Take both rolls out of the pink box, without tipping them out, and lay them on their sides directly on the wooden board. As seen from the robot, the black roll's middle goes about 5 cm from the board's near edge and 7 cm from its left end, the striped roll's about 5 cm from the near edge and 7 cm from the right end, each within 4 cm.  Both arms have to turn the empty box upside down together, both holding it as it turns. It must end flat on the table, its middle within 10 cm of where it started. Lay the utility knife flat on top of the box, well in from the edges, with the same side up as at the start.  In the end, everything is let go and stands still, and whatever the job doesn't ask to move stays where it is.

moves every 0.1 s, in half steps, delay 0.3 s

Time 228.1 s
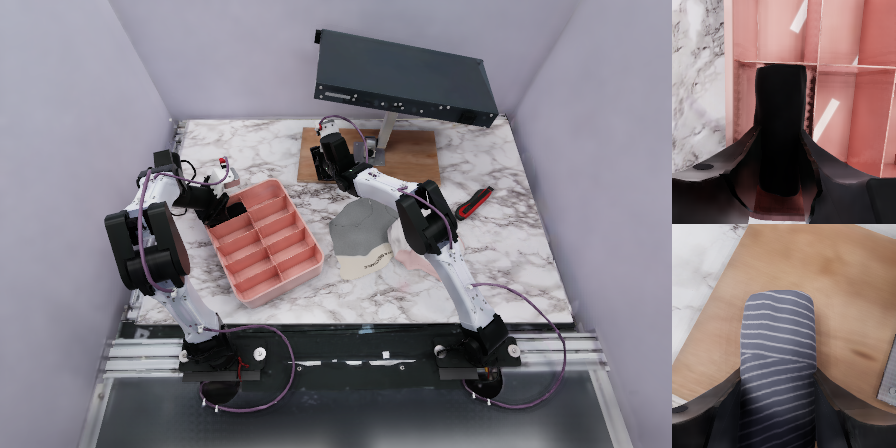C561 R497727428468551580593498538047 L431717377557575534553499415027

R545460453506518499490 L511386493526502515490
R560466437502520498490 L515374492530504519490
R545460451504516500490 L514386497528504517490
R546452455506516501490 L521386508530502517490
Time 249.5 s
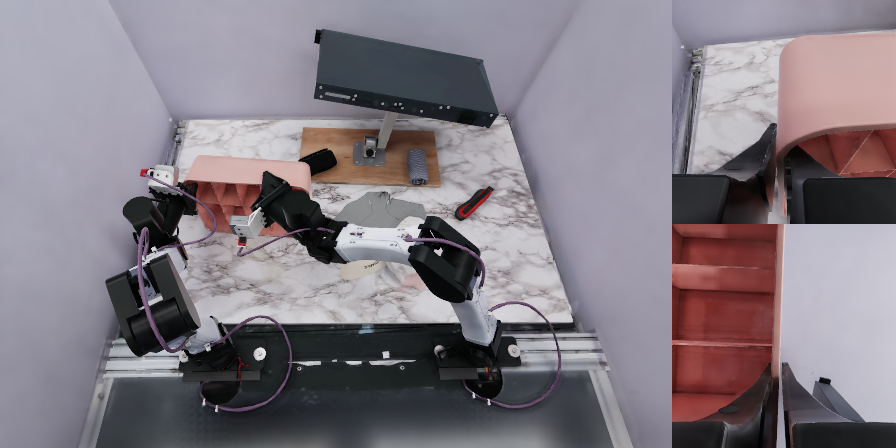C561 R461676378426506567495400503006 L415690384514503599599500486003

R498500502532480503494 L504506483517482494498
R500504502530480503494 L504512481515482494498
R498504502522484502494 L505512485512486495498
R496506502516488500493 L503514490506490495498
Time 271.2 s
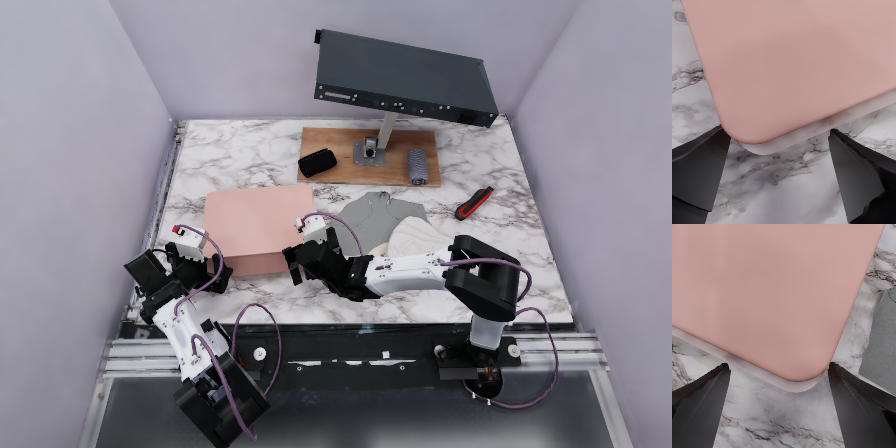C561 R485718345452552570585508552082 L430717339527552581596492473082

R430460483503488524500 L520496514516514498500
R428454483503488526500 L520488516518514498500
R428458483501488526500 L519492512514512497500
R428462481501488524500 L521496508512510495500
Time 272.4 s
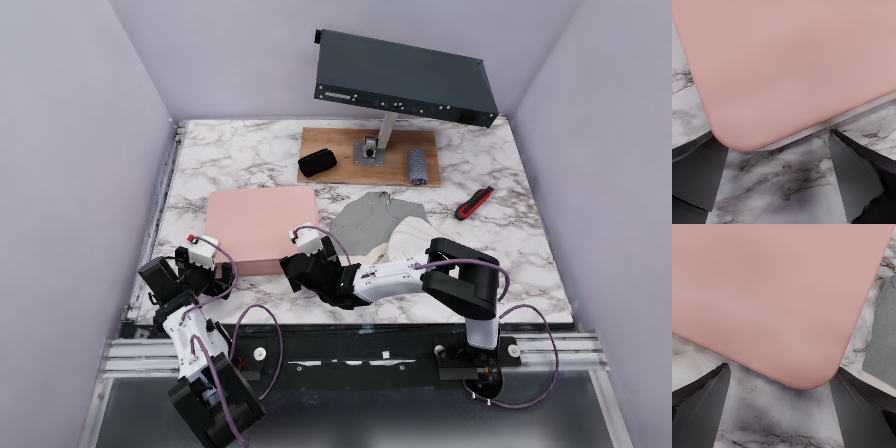C561 R485725345459553574587498550082 L430725341525551583595505469081

R433466475493484527500 L526496495500506484500
R433466475493484527500 L528496495500506484500
R433466475493484525500 L528496495500506484500
R457468476494488519500 L513490491499504488500
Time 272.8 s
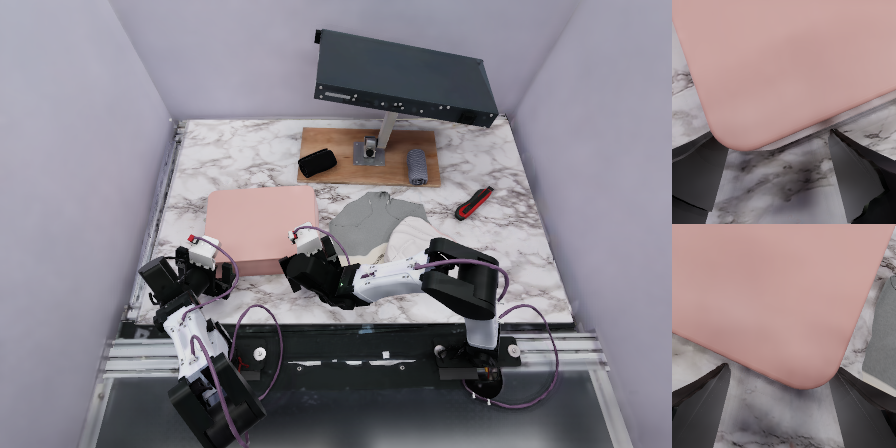C561 R485725345459552575587497550082 L430725341524550583595506469081

R481470476495492513500 L501486486499504490500
R506474477499496506500 L488480479499502494500
R528476479500500500500 L478470480502500498500
R556440476498502500500 L471416493508502503500
R577396482496508502500 L463362508515504508500
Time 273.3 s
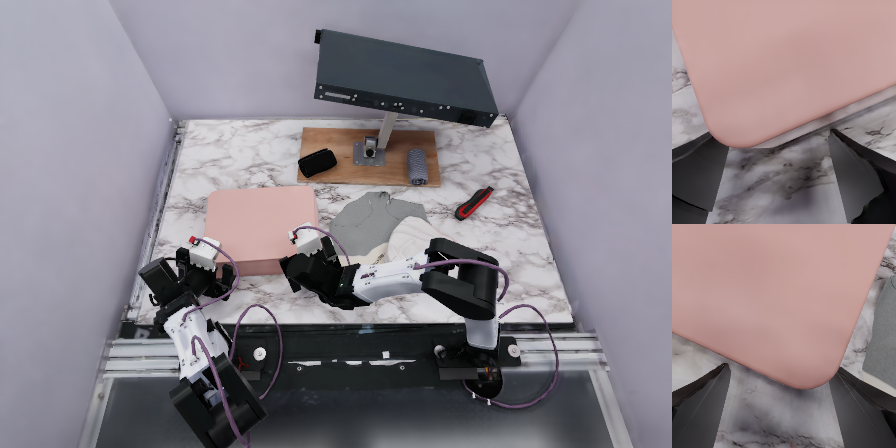C561 R485725345459553574587497550081 L430726339524552582595505468081

R585382483494510505500 L465338514515502508500
R586394481494512503500 L477346510513498505500
R590434478493514495500 L492374501506496499500
R602478471488516483500 L496384498502486496500
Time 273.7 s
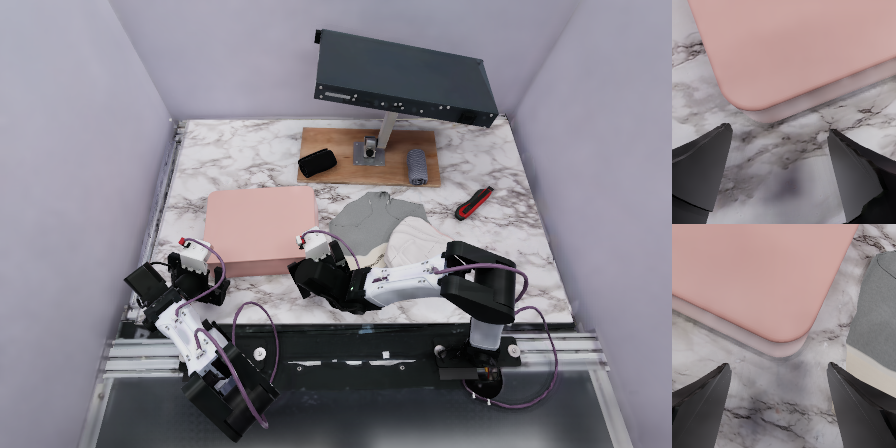C561 R492720340459555573586497551081 L427720335524555580595502470080

R609498464488518481500 L492380503498478498500
R612498460488520483500 L488376505496472498500
R588494473493516489500 L486404505496474498500
R586490475493518491500 L484434504500478498500
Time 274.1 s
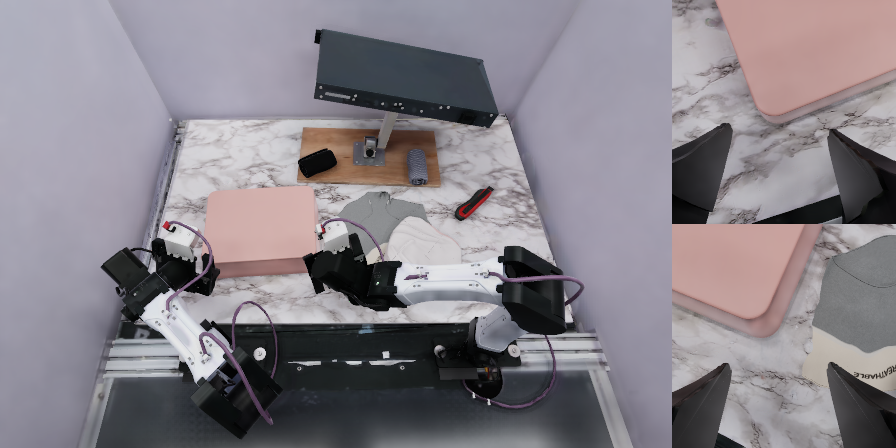C561 R502709337462556573589500546081 L426704335523555580596502471080

R590492474493520489500 L482462502502482500500
R605496467493522487500 L484468504504488502500
R586492475495518488500 L483464508507490505500
R592492474495518488500 L481462510509492507500
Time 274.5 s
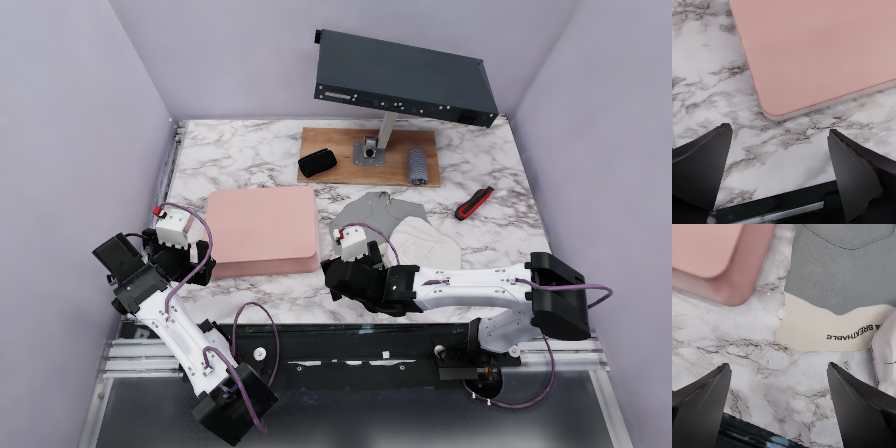C561 R513709332469562573591498540081 L426694335518558579598499478080

R596496474495520486500 L483464510509494507500
R609498466492520485500 L487470509509496507500
R590494476495518488500 L491484507507496505500
R594496480495518488500 L492492505504498504500
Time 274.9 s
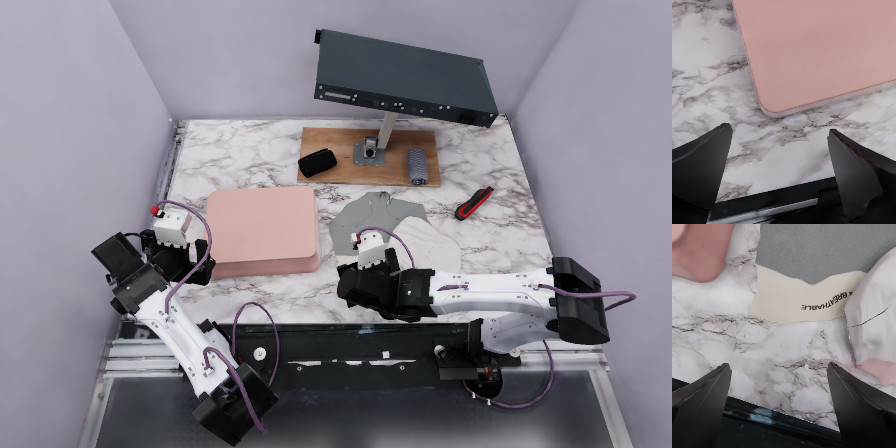C561 R523709327477566572594496534081 L426693335516559579598498481080

R599500482495518488500 L492494503
R604504477493516487500 L494496503
R587500483495514488500 L496498502
R574508494493508493500
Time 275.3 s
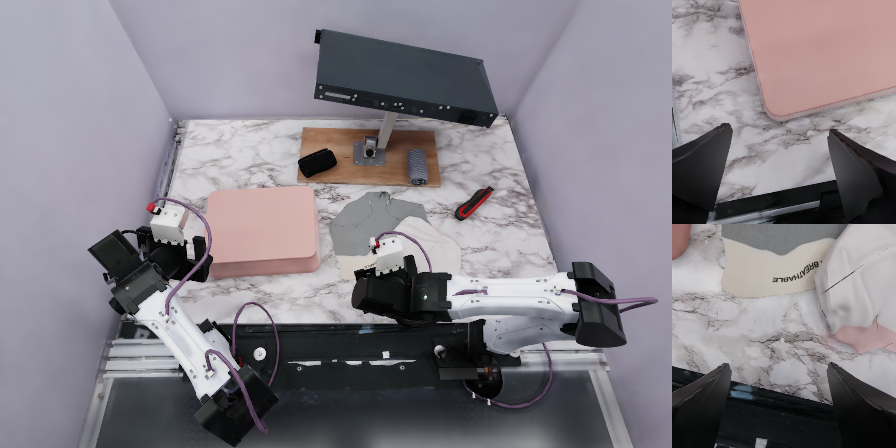C561 R534709323483569570596495528081 L425690336514557581598500483080

R564518501491504495500
R561524506490502497500
R547516507488500501500
R531512505490496501500
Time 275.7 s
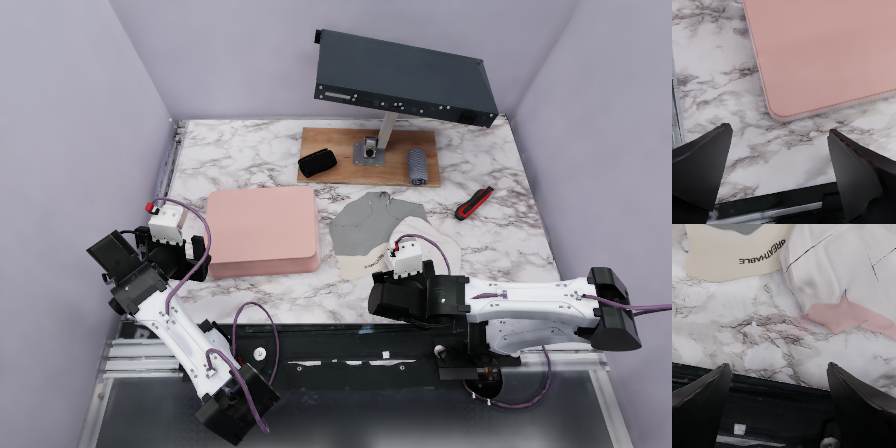C561 R544710321488572569597494523081 L424690336513557581599501484080

R522510502490494501500
R520510500492494501500
R520510500492494501500
R522510502494494501500
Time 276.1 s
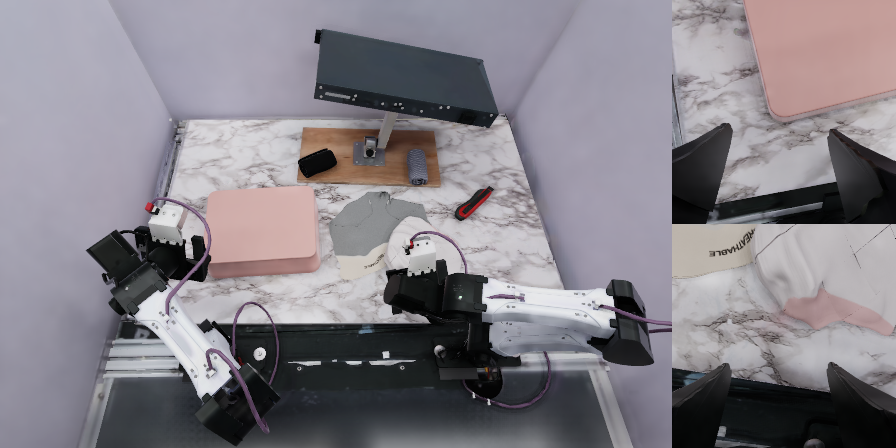C561 R550712322488574566598497521081 L424690336513557581599501483080

R518508502494494501500
R514504501496496498500
R508500497496496498500
R506500497
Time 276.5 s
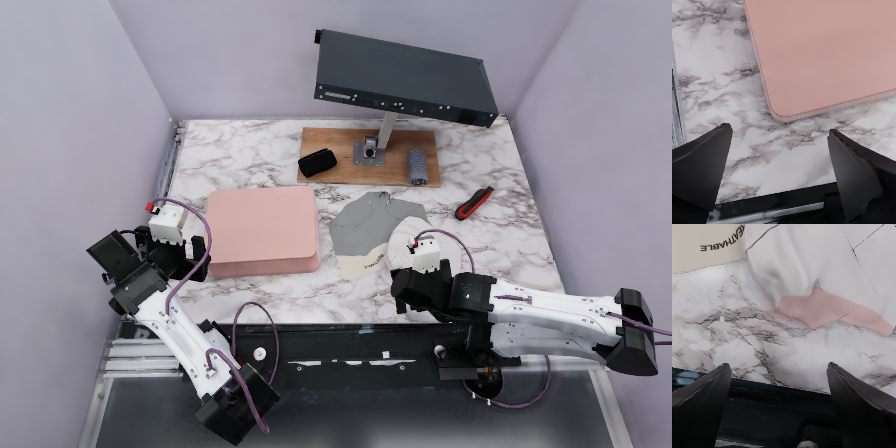C561 R552714323487576564598499522081 L424690336513557581599501483080

R508498497
R508498499
R508498499
R506498497
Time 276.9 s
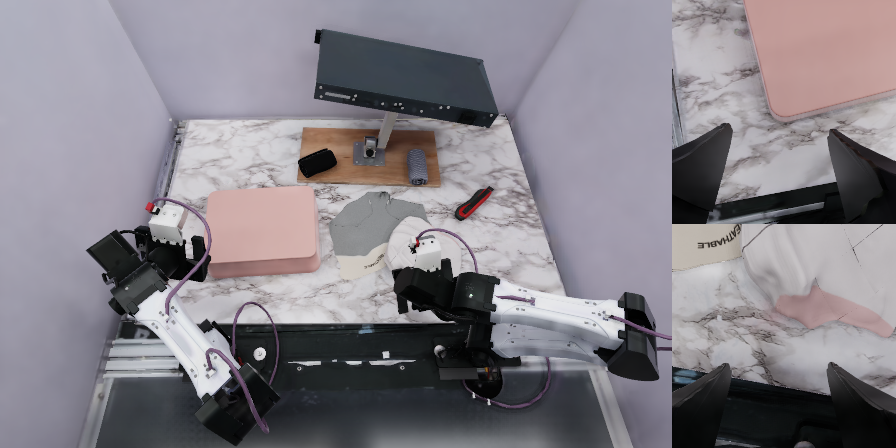C561 R553715323486577563597499523081 L424690336513557581599501483080

R506500497
R506500497
R504500500
hold
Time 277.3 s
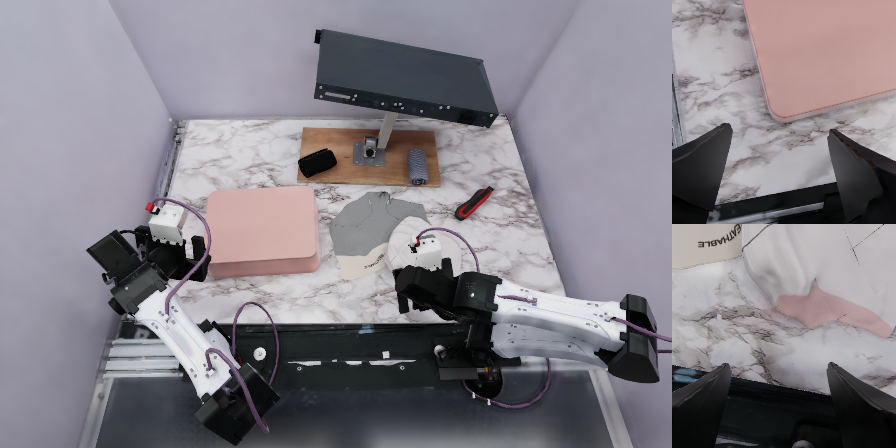C561 R553715323485577562597500524081 L424690336514557581598501483080

hold
hold
hold
R500522502500500500460
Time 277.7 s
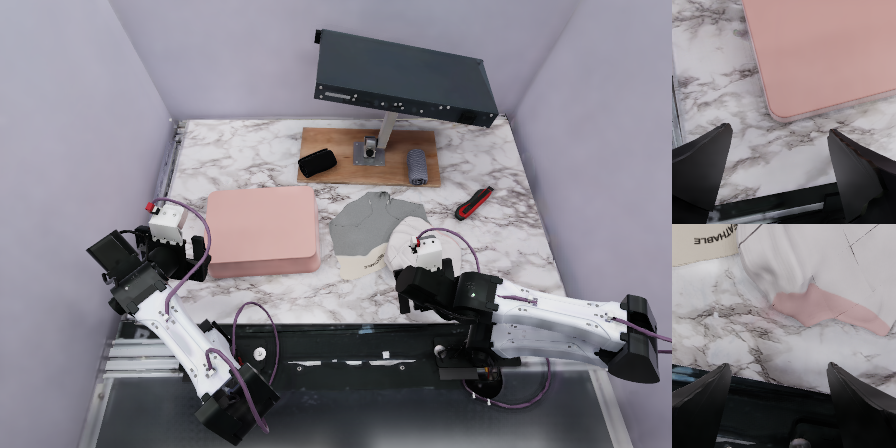C561 R554715322486577562597499524081 L424690336514556581598501483080

R500544504500500500460
R501566506500500500460
R497574508500500504464
R486560518503498508468
R478548524503498510483
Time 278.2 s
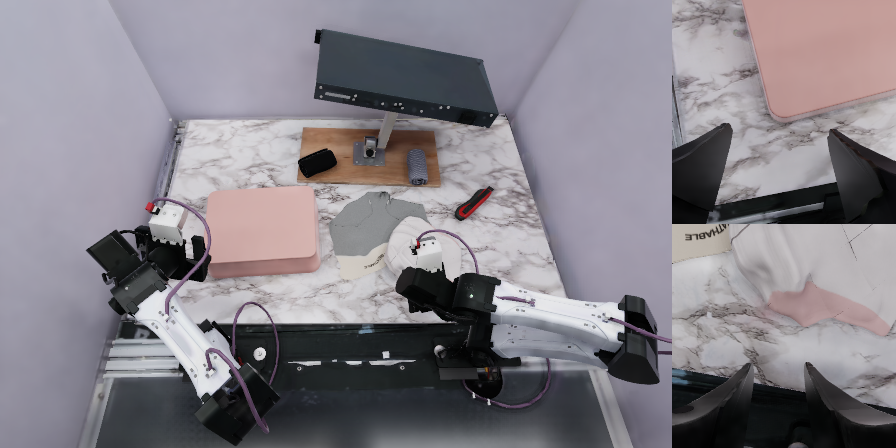C561 R555718322487578561597497523040 L424690336514556581598501483080

R472532537505498510500
R469522546505498510500
R465510554505496508500
R464502558505496508500
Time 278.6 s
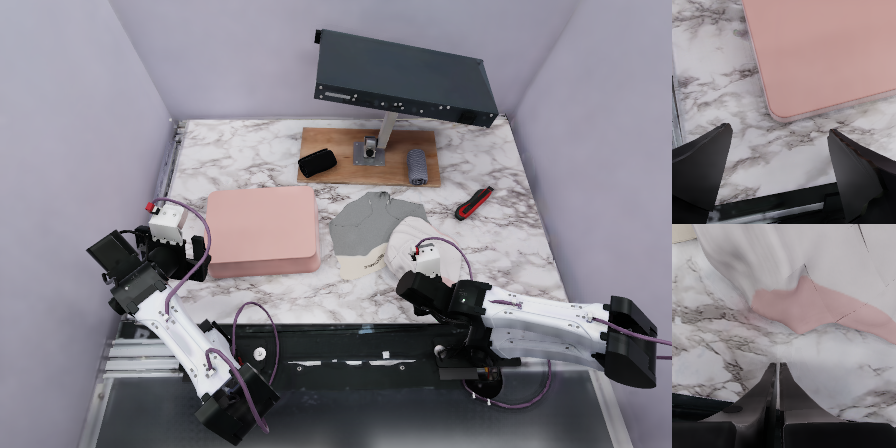C561 R557728324489579561597497522003 L424690336514556581598501483080

R460496560505498508500
R452488563505502510500
R451484567507504511500
R455484569507506511500
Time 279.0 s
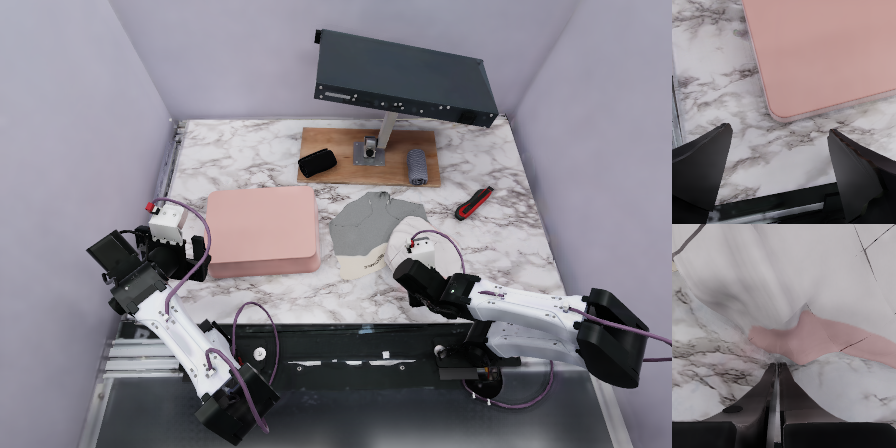C561 R556732330491579560598495520003 L424690336514556581598501483080

R461484566507508511500
R466484562507506509500
R467484554507506509500
R472484539507502509500
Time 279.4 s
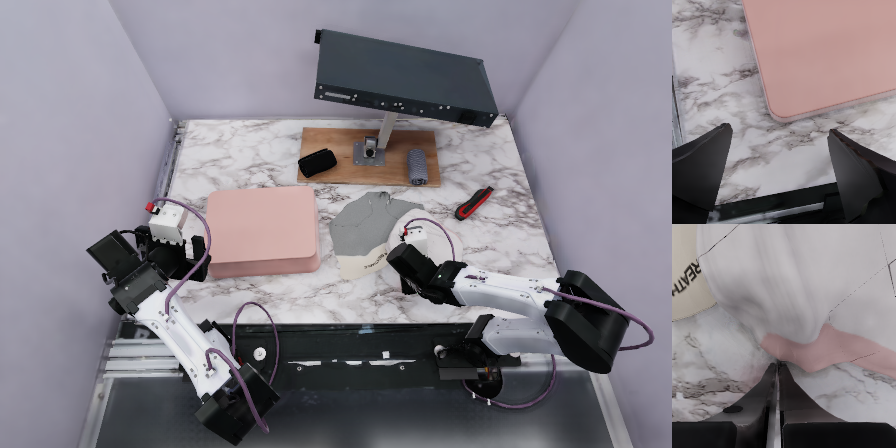C561 R553733338494580560598495517002 L424690336514556581598501483080

R473484535507502509500
R477484535507502507500
R476484537507504507500
R476484539507504507500
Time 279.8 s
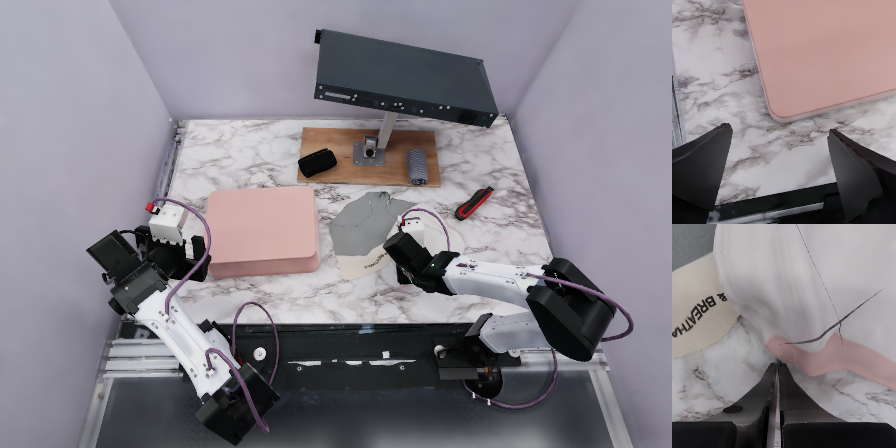C561 R551733344495579561599496513002 L424690336514556581598501483080

R478484537507504507500
R478484537507502507500
R479484530507502507500
R479484526507500509500
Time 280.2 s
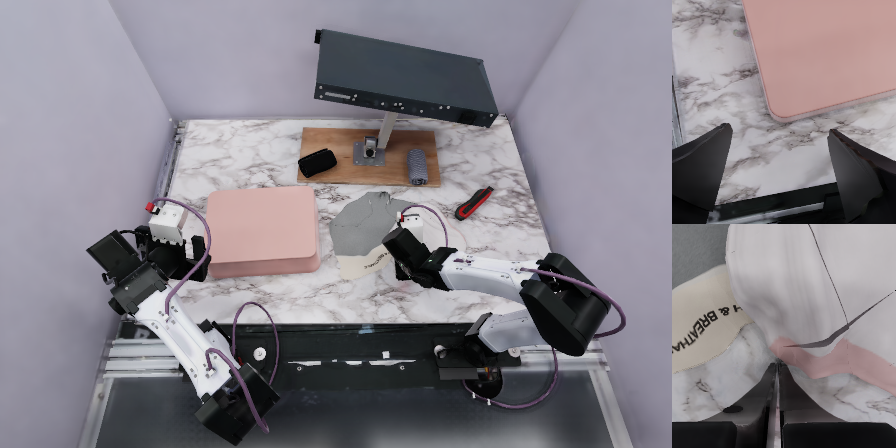C561 R551733347497580561599496511002 L424690336514556581598501483080

R478484522507500509500
R478484520507500509500
R478484520507500507500
R478484520507500507500
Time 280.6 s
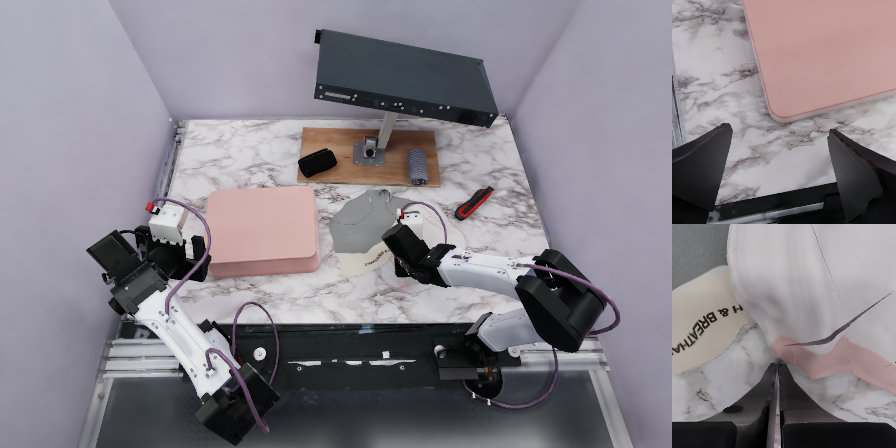C561 R551733348497580560599496510002 L424690336514556581598501483080

R480486518507500507500
R485490512505500506500
R492496505
hold
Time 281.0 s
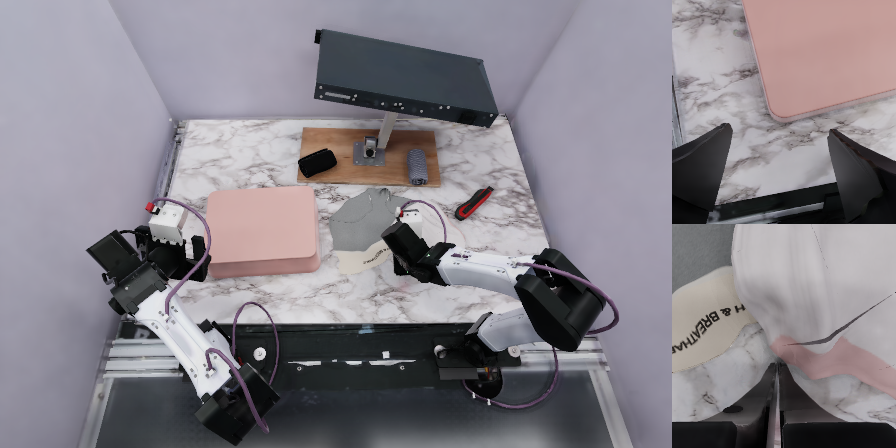C561 R549732350496579561599497510002 L424690336514556581598501483080

hold
hold
hold
hold
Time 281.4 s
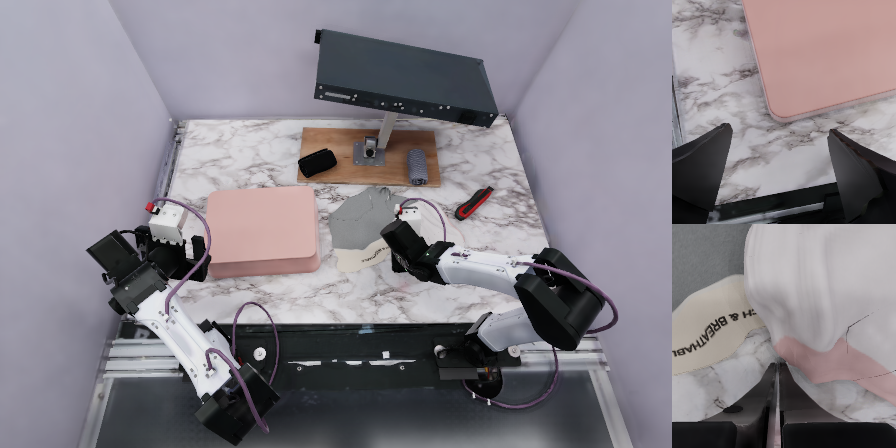C561 R548731351495577563600499510002 L424690336514556581598501483080

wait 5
R504474479
R508446459500502500500
R512402461504510498500
R517368472508518497500
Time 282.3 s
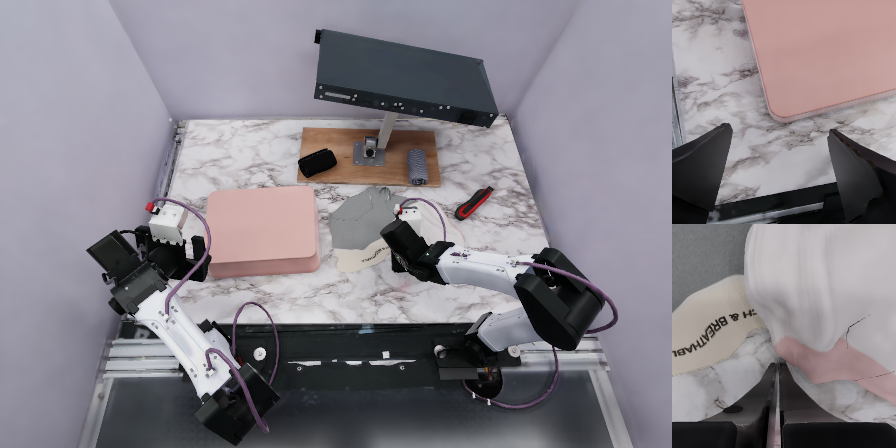C561 R548731351495578563600499510002 L424690336514556581598501483080

R534364494509530493500
R554382498507536487500
R580428512504542481500
R595460526506546479500
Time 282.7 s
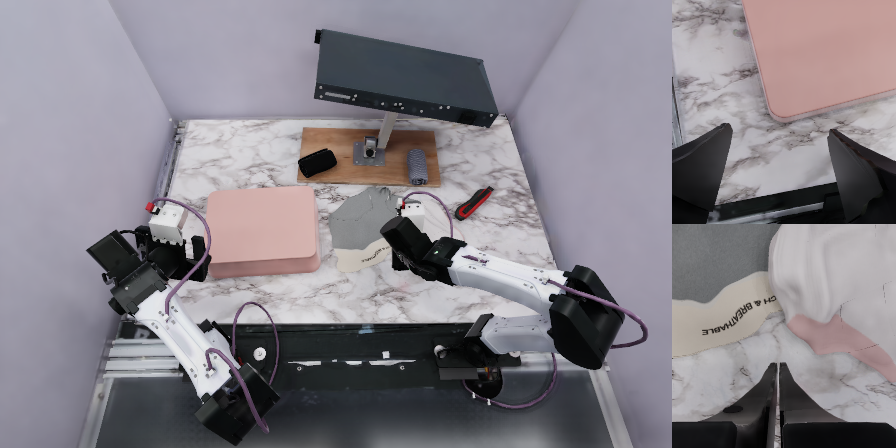C561 R545715348492575566600503508002 L424690336514556581598501483080

R585486525506538481500
R586494537508540483500
R579494546511540487500
R569492547511536489500
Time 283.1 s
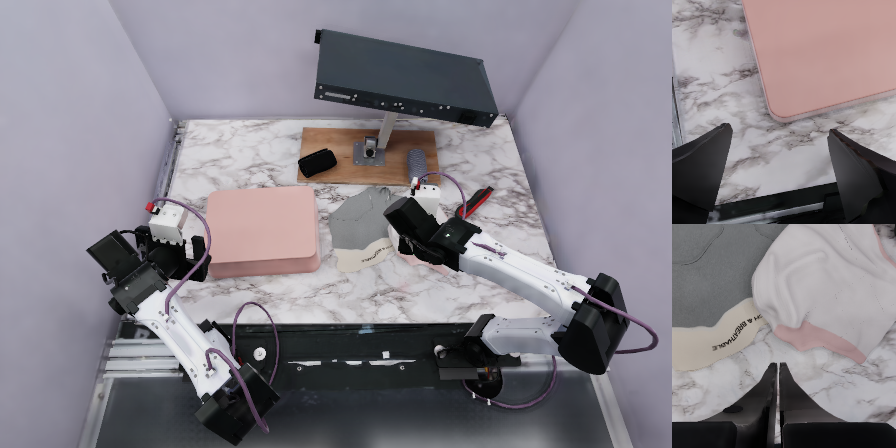C561 R551702352506573568600501491002 L424690336514556581598501483080

R574490555515538490500
R569486559519538490500
R560484556519536492500
R565488562519538492500
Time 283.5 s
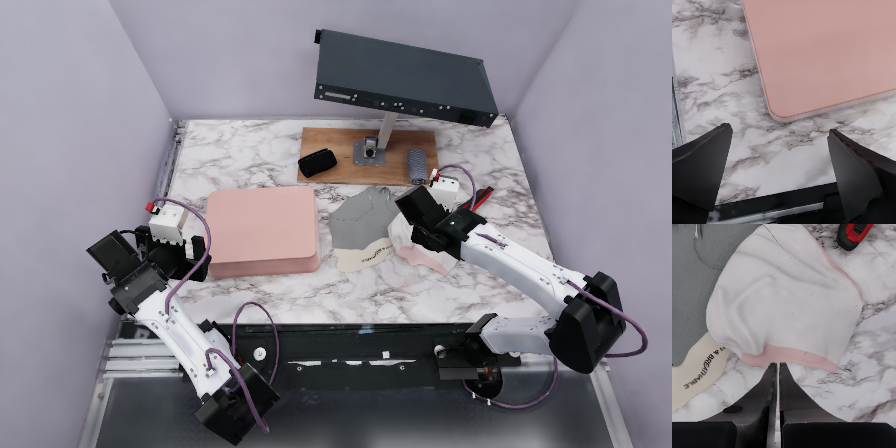C561 R562703357522571567596495474002 L424690336514556581598501483080

R567492565521540492500
R562494558519536492500
R565498560519538492500
R560498556521536492500
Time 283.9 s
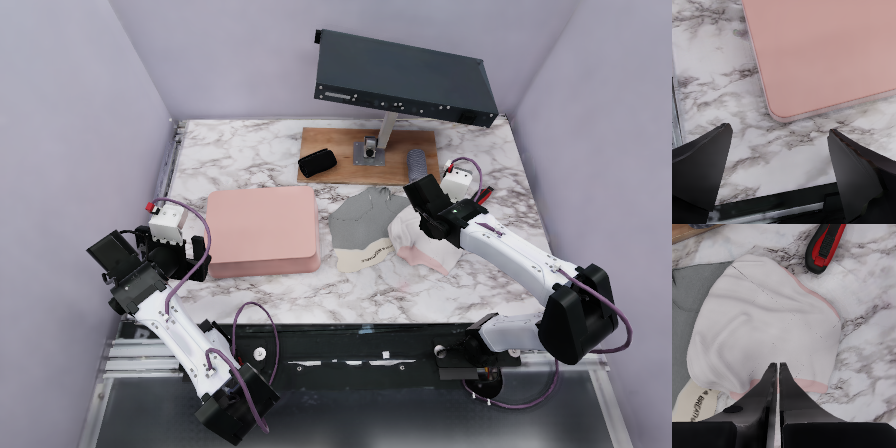C561 R570703365535567565591494458002 L424690336514556581598501483080

R562496556521536492500
R549494541517528494500
R540490536517524494500
R535488530515522494500
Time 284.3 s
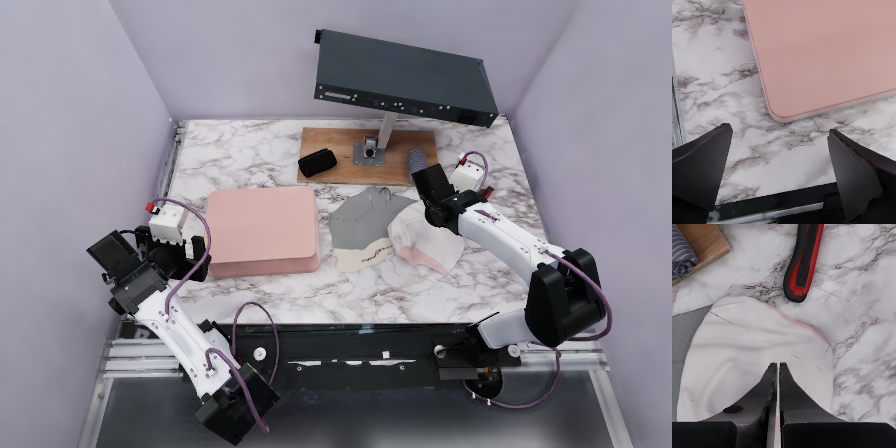C561 R579705373547563562582494444002 L424690336514556581598501483080

R535490530515522492500
R535494525511522493500
R532494521511520493500
R530492517511518493500
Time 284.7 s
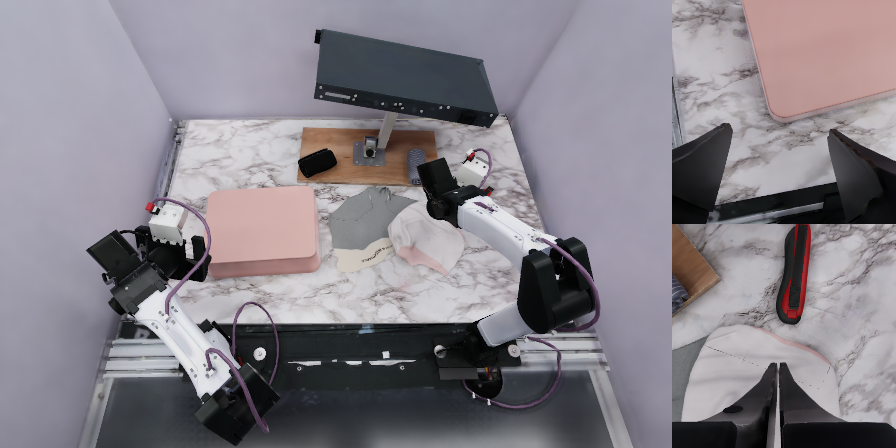C561 R583706378553560560576496436002 L424690336514556581598501483080

R530490515511516493500
R530490515509516493500
R530490515509516493500
R525490511507514493500
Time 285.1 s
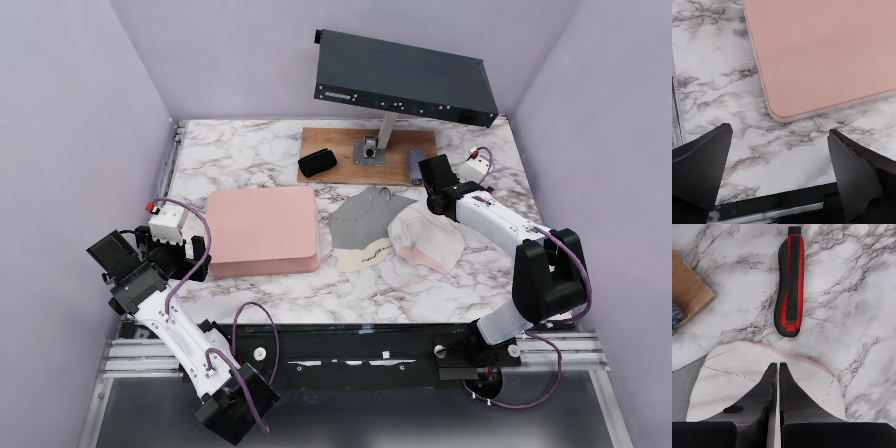C561 R586707381558558558572497431002 L424690336514556581598501483080

R521492506507510493500
R516490502505508493500
R516490502505508493500
R516490500505508493500
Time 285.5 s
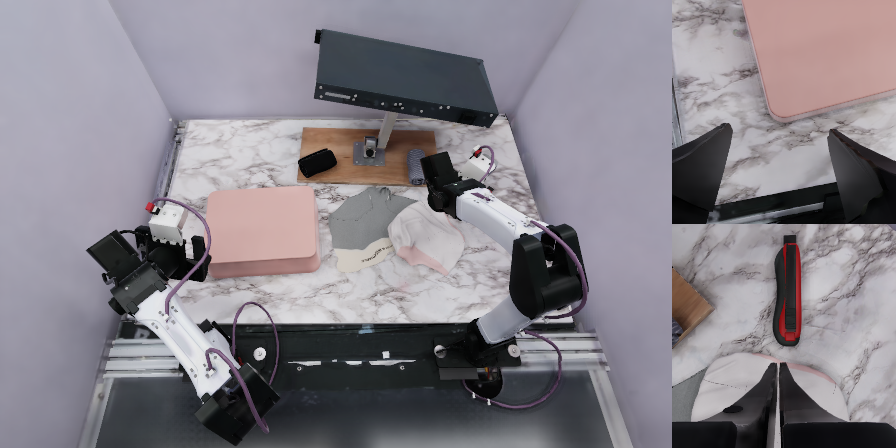C561 R588707383560557556569498428002 L424690336514556581598501483080

R516490500505508493500
R514492501506506495500
R510494499504504498500
R506496499
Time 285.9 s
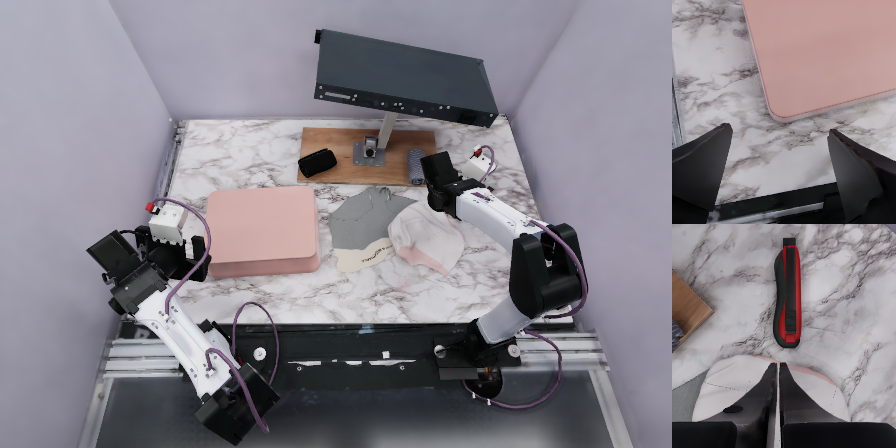C561 R588707383561556556569498427002 L424690336514556581598501483080

hold
hold
hold
hold
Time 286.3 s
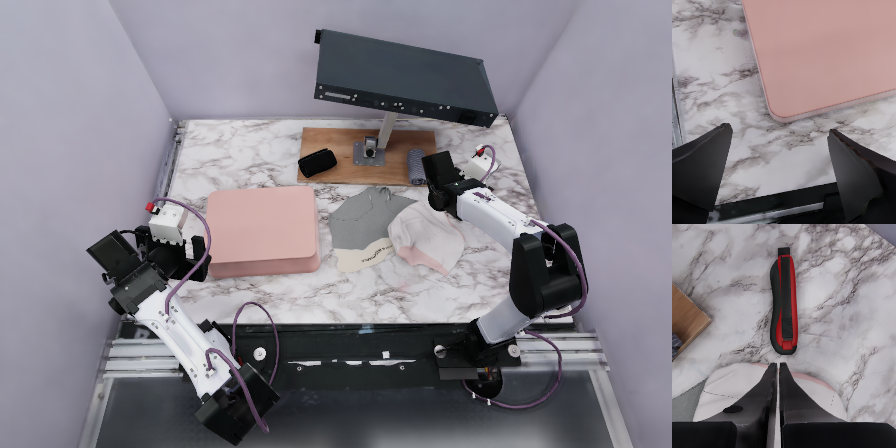C561 R590706384563554556567498426002 L424690336514556581598501483080

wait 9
R500504498
R500506498
R500504498
R498504498
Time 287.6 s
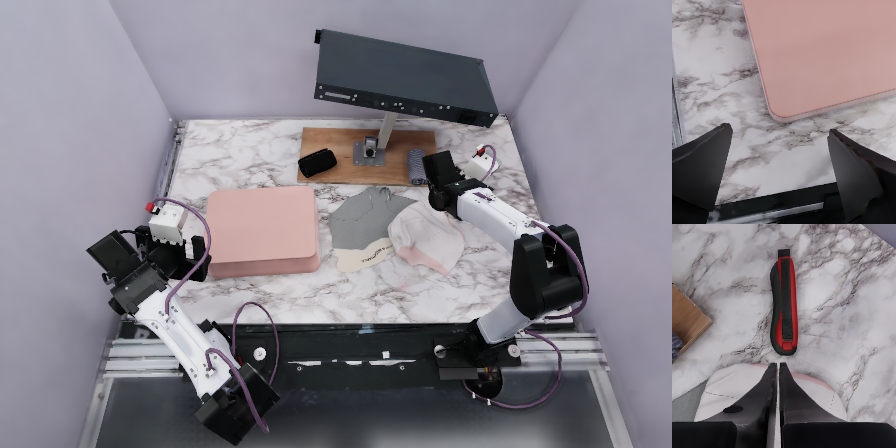C561 R590706384563553556567499426002 L424690336514556581598501483080

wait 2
R518520514498500500540
R535538530496500502540
R553554543496500502540
R538550540494496503522
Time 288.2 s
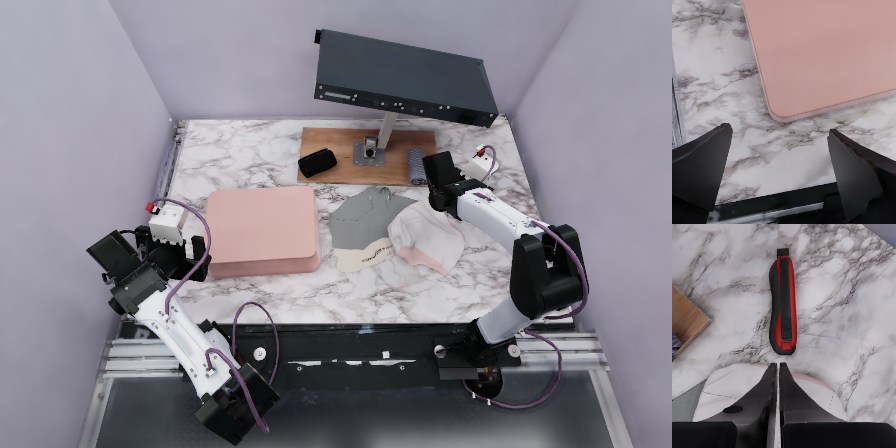C561 R590706384563554556567499425007 L424690336514556581598501483080

R531556543494492503518
R529554549494490503508
R540558556494492503500
R535552545494494503500
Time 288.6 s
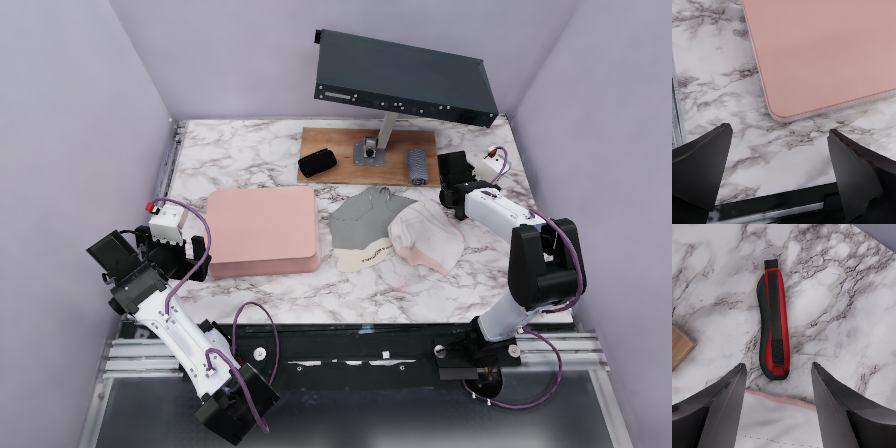C561 R599712387565555553564499423058 L424690336514556581598501483080

R522550540496492502500
R510542537500492502500
R508544535500492502500
R507544527498494500500
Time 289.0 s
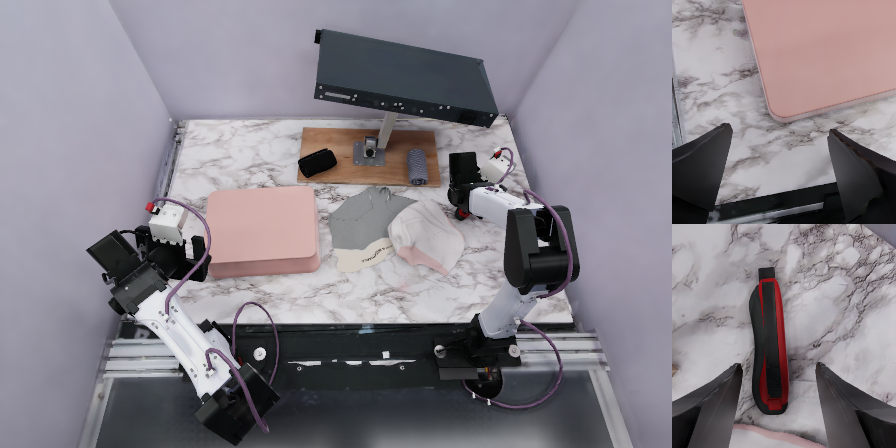C561 R605720392564558551564498423062 L424690336514556581598501483080

R506542519
R499536514
R497536510
R497536506
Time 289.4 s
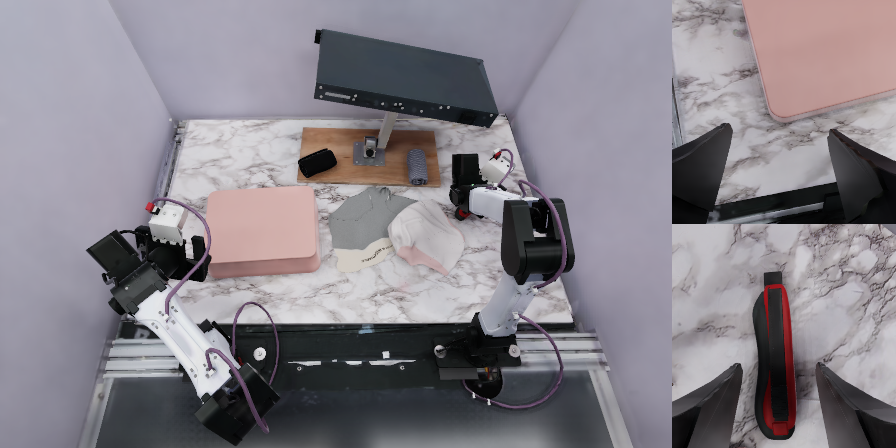C561 R607725396562558552565499424062 L424690336514556581598501483080

R499536506
R498534504
R498534504
R498530504
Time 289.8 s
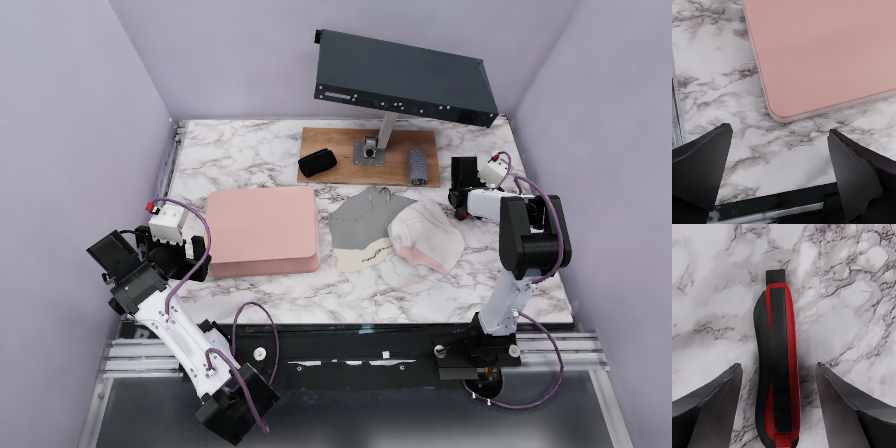C561 R607728396562558553565499424062 L424690336514556581598501483080

R498526504
R498520504
R498518504
R498518502
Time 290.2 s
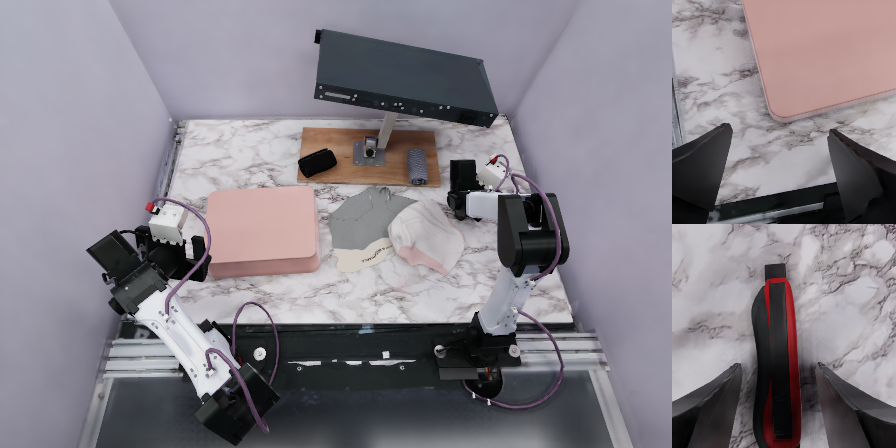C561 R607730397562558553566499424062 L424690336514556581598501483080

R498518502
R498516502
R498510502
hold
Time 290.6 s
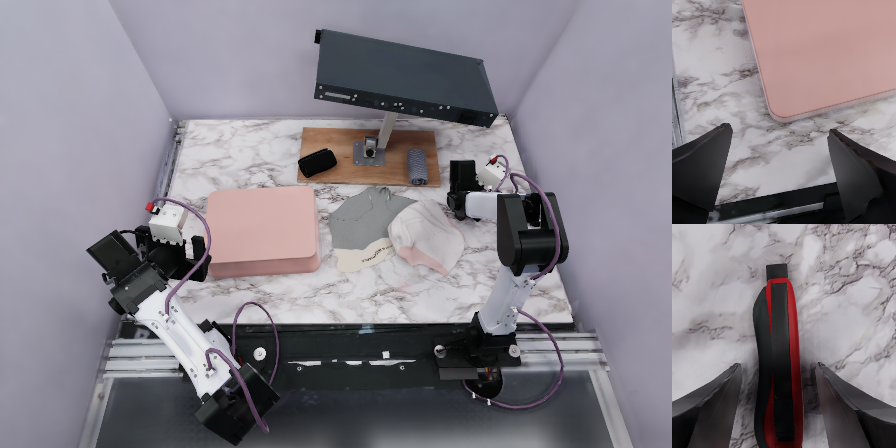C561 R607731397562558553566499425062 L424690336514556581598501483080

hold
hold
hold
R500502498500500500460
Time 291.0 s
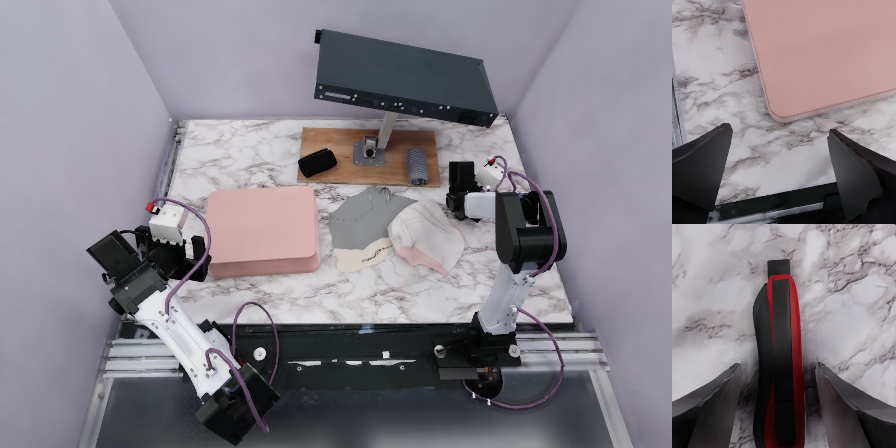C561 R607732397561558553566499425062 L424690336514556581598501483080

R500502498500500500460
R500502498498500500460
R500500498498500500465
R500500498498500500465
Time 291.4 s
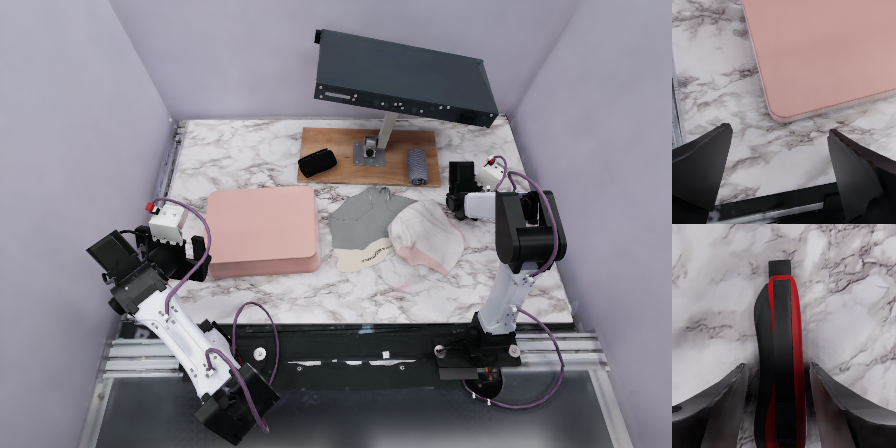C561 R607732397561558554567499425044 L424690336514556581598501483080

R500500498498500500464
hold
hold
hold
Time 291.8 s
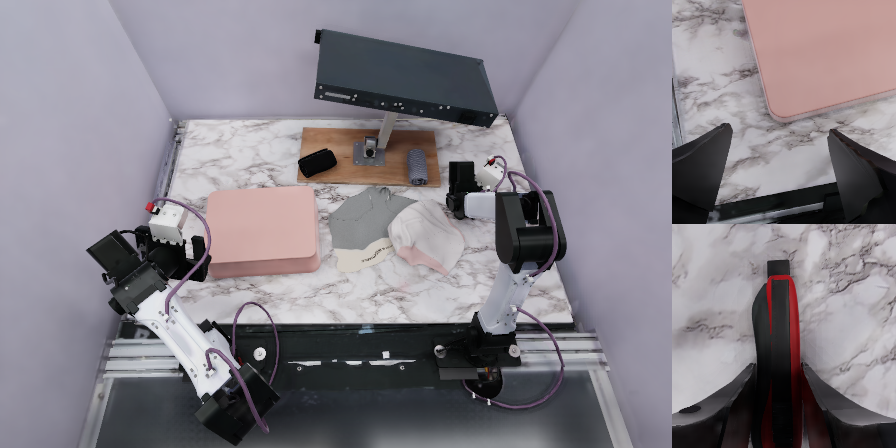C561 R607733397561558554567499425036 L424690336514556581598501483080

hold
R501456492
R501412488
R500370482
R501332490508500499490
R501352506516500500490
R486372499516492500490
R470398483510482499490
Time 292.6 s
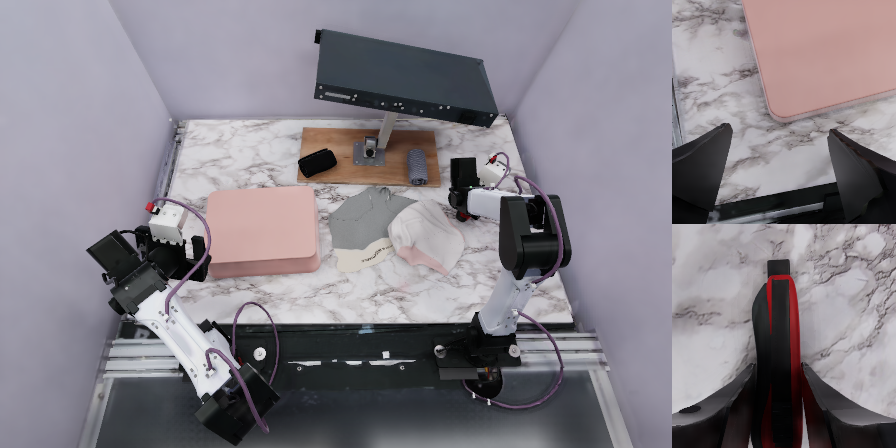C561 R607727393561562549567493426036 L424690336514556581598501483080

R449412471506470499490
R431408471512460499490
R438424480514464501490
R435442475512462501490
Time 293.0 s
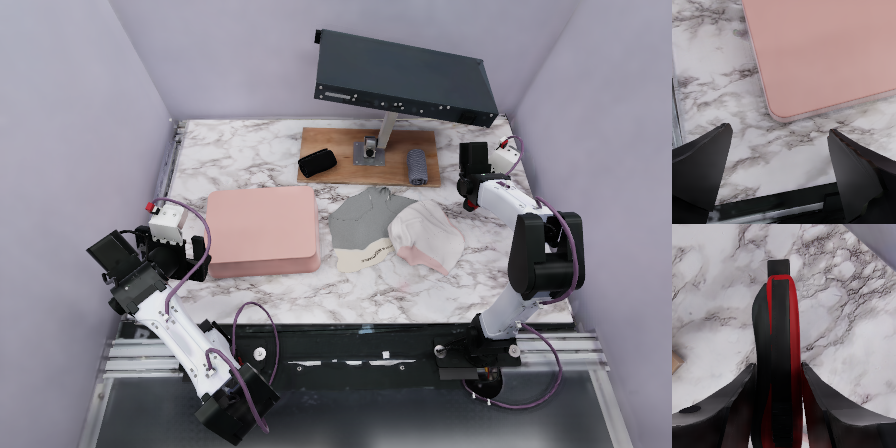C561 R606712391558562552570494429036 L424690336514556581598501483080

R435450473510460501490
R443458476508466499490
R429452479512464501490
R422450486514462501490
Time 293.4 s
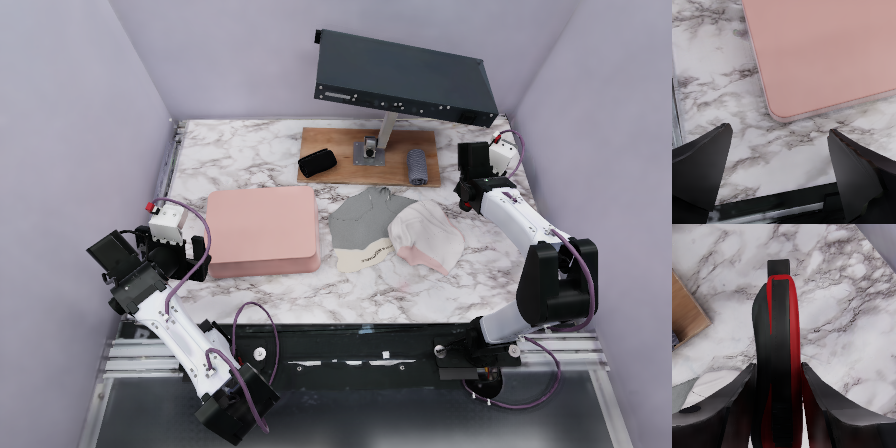C561 R597702387548562563581496442036 L424690336514556581598501483080

R428458487512466501490
R420462488512464503490
R419464490512466503490
R417468493513466505490
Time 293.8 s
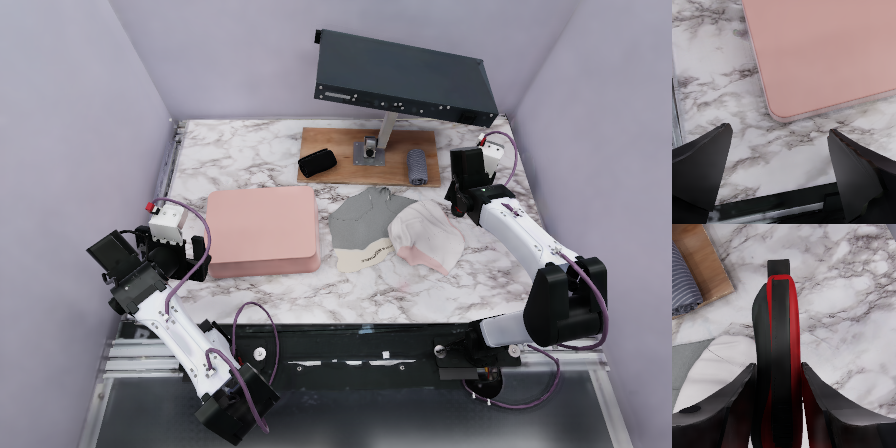C561 R587699382535562570591496458036 L424690336514556581598501483080

R409468491513464505490
R409466491515464505490
R415464493515466505490
R409460491517466506490
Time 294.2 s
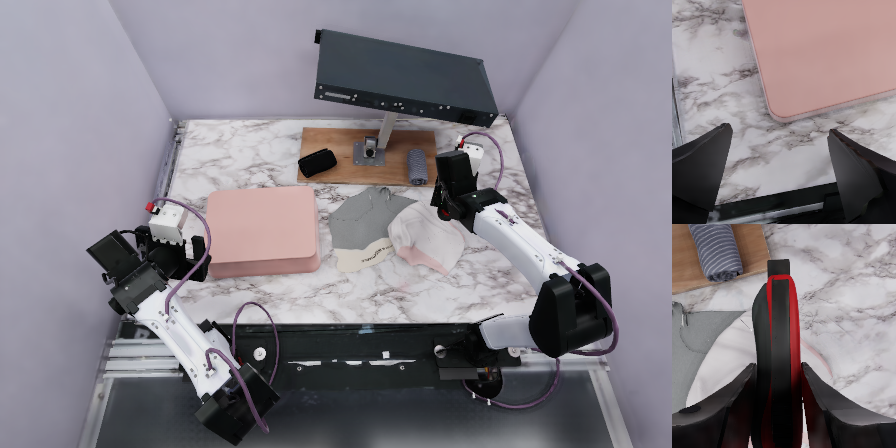C561 R575698380522563574597495474036 L424690336514556581598501483080

R407458494517464508490
R411456495517466508490
R405452498517466510490
R400448500517464512490
